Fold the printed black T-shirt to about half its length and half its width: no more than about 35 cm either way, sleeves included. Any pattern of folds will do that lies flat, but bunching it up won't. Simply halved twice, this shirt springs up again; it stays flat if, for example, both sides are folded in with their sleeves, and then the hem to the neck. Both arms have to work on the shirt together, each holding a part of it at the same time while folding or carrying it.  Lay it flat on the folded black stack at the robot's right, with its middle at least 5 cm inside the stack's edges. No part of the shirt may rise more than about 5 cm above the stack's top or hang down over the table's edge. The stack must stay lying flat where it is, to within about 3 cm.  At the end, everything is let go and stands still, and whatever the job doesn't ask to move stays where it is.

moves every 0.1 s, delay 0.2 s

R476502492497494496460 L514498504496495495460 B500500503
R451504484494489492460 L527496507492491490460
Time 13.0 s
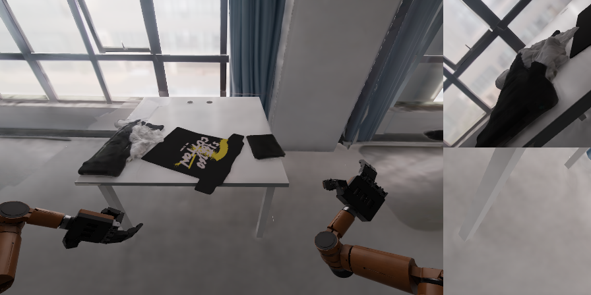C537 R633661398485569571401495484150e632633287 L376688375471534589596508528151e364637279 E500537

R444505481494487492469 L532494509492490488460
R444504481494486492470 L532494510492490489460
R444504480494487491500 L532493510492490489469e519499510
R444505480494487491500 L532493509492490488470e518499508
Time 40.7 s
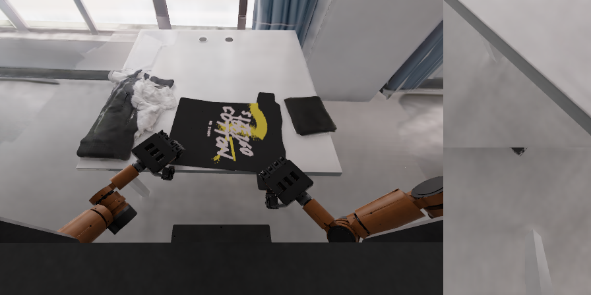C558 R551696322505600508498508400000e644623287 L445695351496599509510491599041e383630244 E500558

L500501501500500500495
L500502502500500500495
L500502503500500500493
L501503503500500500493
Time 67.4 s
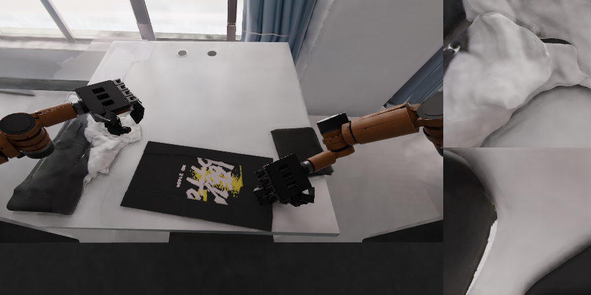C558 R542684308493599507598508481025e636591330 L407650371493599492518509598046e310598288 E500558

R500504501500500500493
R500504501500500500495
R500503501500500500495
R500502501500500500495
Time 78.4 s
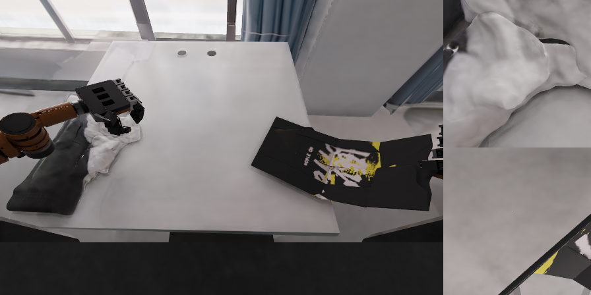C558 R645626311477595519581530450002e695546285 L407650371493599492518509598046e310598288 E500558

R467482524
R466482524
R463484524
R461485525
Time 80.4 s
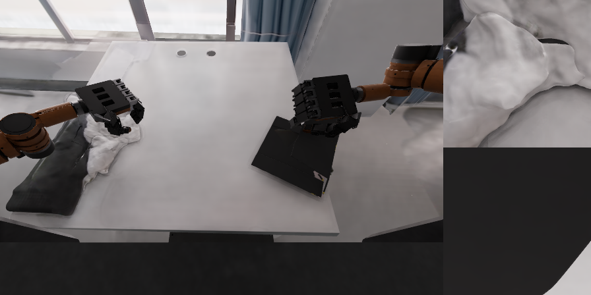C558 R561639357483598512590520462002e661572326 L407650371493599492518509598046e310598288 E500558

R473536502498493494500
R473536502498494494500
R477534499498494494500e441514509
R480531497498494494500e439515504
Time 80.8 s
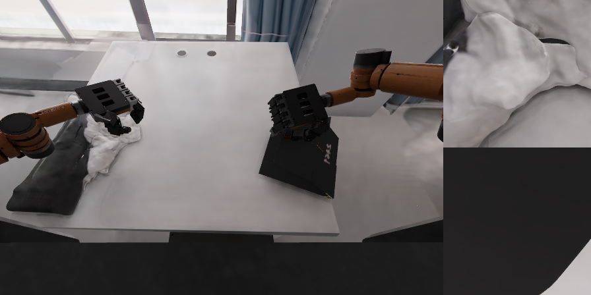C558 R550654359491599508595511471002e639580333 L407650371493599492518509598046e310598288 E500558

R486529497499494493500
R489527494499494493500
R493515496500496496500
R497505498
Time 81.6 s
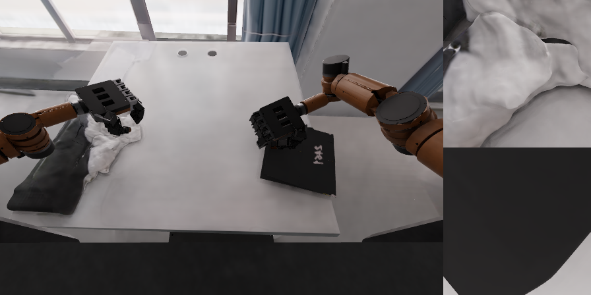C558 R543667357501600506598501480002e610592330 L407650371493599492518509598046e310598288 E500558

hold
hold
hold
Re504497502
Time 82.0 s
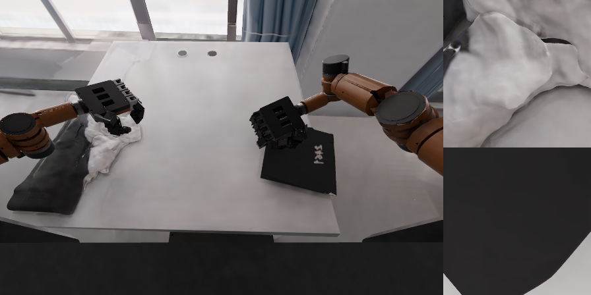C558 R543667357501600506598500480002e610591331 L407650371493599492518509598046e310598288 E500558

Re504497501
hold
hold
hold
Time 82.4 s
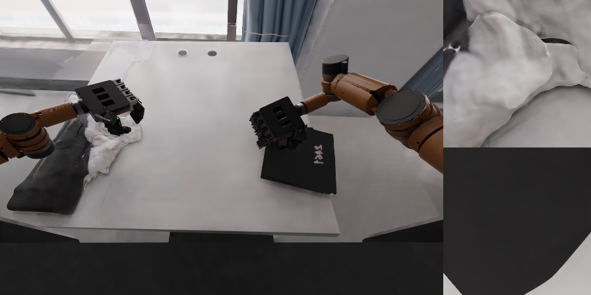C558 R543667357501600506598500480002e610591331 L407650371493599492518509598046e310598288 E500558

hold
hold
hold
hold
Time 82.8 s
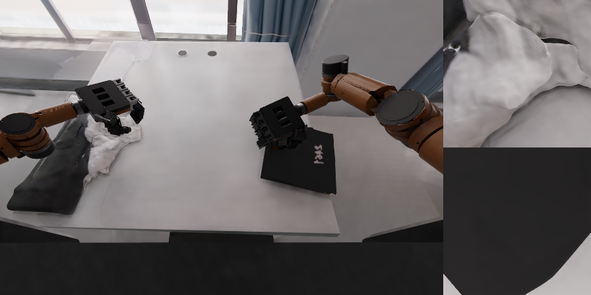C558 R543667357501600506598500480002e611590331 L407650371493599492518509598046e310598288 E500558

R500492500500500500540
R500484500500500500540
R497477496500501500518e544472513
R496476491500502500500
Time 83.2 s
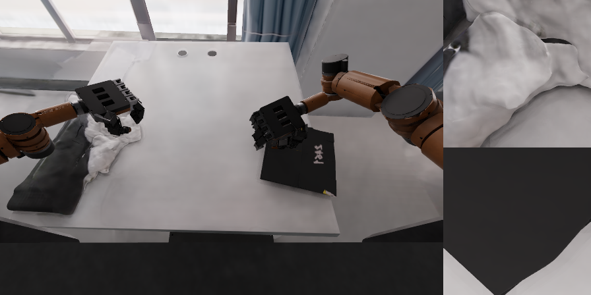C558 R543664357501600506598500480043e616585334 L407650371493599492518509598046e311598288 E500558

R489473476500505502500
R488476461500508500500 L501497500
R487474456500508501500
R487475456499508501500e543491493 L501503499e499503501
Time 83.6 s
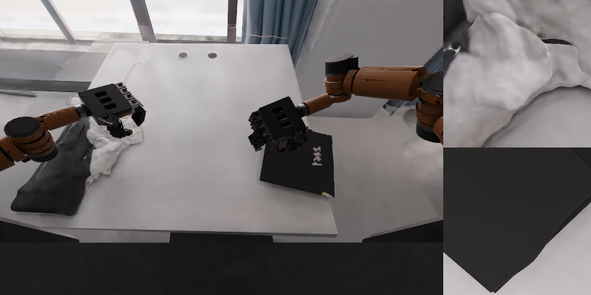C558 R542659345502600506596500472046e637577333 L410653370493599493518509598046e316602285 E500558

R487477457499508500500e535498492 L500508499e499507501
R487479457500508500500 L499511499
R493488474500504500500 L501505499
R499497492
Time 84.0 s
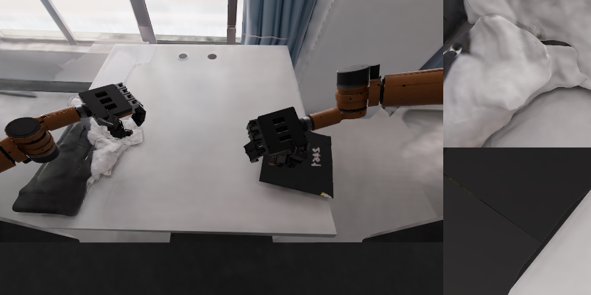C558 R535647329503600506592500460046e650570333 L409651371493599492518509598046e315600285 E500558

hold
hold
hold
hold
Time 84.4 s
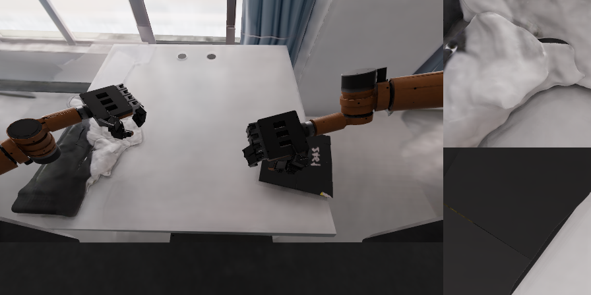C558 R534646327502600506592500460046e652569332 L409652371493599492518509598046e316600284 E500558

hold
hold
hold
hold
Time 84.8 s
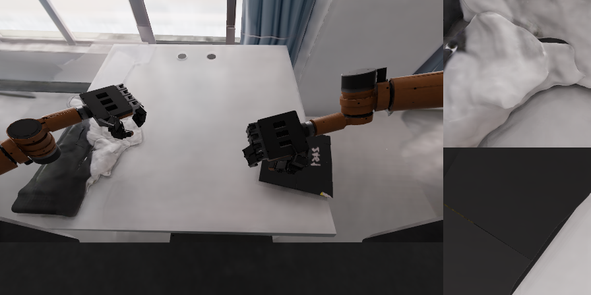C558 R534646327502600506592500460046e652569332 L409652371493599492518509598046e316600284 E500558

hold
hold
hold
hold
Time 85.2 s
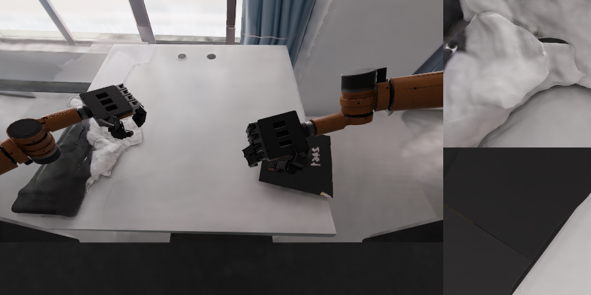C558 R534646327502600506592500460046e652569332 L409652371493599492518509598046e316600284 E500558

hold
hold
hold
hold
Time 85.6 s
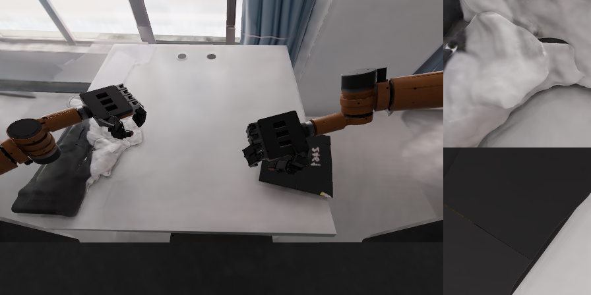C558 R534646327502600506592500460046e652569332 L409652371493599492518509598046e316600284 E500558

done
